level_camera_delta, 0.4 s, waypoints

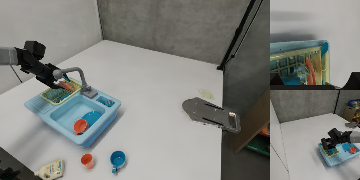R -349 439 562, 12 82 56, 49 -54 69, 46. Camera 576, 1 65 76, 100 -1 0

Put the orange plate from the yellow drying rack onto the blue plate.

R500500501500500500454
